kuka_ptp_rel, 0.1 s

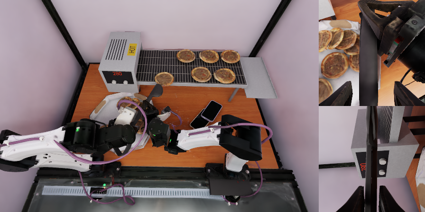R joints 76 99 48 49 54 95, 242 83 232, 93 36 -3, -5 6 -100, 14. L joints -82 52 60 -69 -37 -48, 123 126 252, 65 -32 -69, -43 -90 2, 44. Camera -147 1 851, 52 2 -85, 2 -100 -2

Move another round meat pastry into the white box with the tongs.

R: PTP_REL {A1 -0.06, A2 -0.08, A3 -0.07, A4 0.10, A5 -0.13, A6 -0.03}
R: GRIP(0.0)
L: PTP_REL {A1 0.14, A2 0.21, A3 -0.09, A4 0.04, A5 0.13, A6 0.10}
L: GRIP(42.9)
